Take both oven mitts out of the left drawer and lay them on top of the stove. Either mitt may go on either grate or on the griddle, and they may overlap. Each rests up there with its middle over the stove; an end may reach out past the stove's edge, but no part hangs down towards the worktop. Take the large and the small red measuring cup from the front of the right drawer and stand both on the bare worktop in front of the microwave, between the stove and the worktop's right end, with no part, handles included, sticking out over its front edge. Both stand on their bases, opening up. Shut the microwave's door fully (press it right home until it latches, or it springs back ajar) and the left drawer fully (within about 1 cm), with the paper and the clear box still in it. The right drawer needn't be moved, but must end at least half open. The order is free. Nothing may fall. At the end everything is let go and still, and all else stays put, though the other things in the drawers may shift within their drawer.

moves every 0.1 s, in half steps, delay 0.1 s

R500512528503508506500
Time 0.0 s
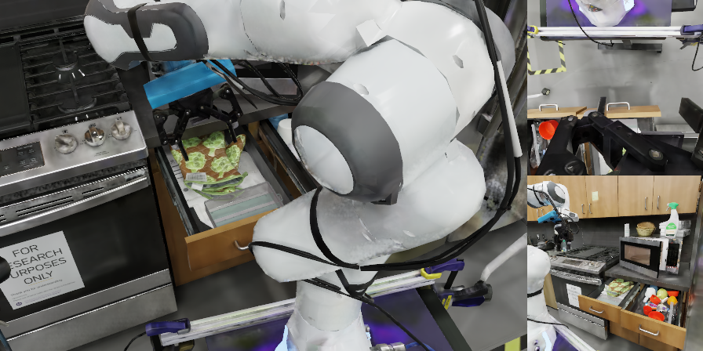C543 R472650422529594481407522470088e527564342

R500524554507514510500
R500524554506514511500
R503532565506518511500
R500536574507520516500
R498540586508524517500
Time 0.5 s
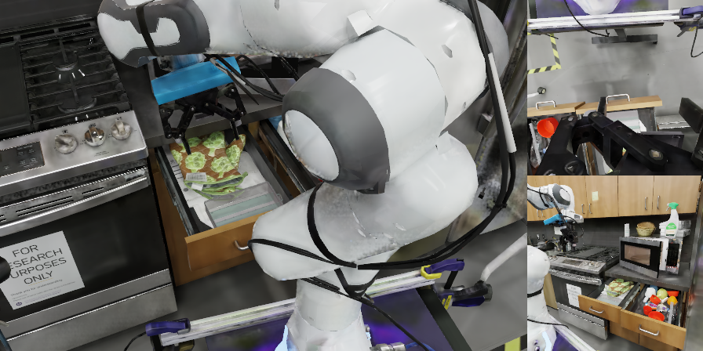C543 R472653430523596482404518477088e525563344

R498532566507520513500
R497532568506522514500
R494534574507524516500
R493536583510526518500
R496530566507522516500
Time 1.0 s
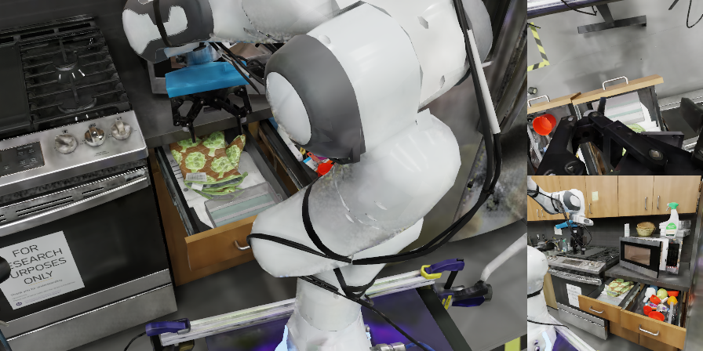C543 R473660444513598486401511489088e522561351

R496532569507522516500
R494534574508524517500
R494538585510526518500
R497532568506520514500
R498534569506522514500
